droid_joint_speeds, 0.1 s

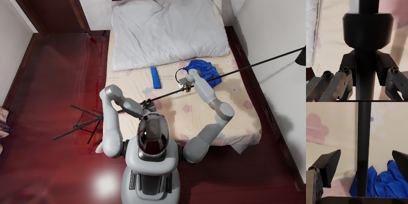R joints 20 51 -52 71 -13 -9 -76, 653 -242 225, 27 1 -96, 89 38 25, 74. L joints -31 -75 112 -104 -97 23 -65, 547 107 106, 78 9 -62, -54 -41 -73, 24. Camera -188 -10 1457, 48 3 -88, 9 -100 1

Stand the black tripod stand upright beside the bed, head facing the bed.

[0.06, -0.04, 0.04, 0.03, 0.11, 0.04, -0.12, 0.24, -0.03, 0.01, -0.01, 0.00, -0.05, 0.05, 0.03, 1.00]
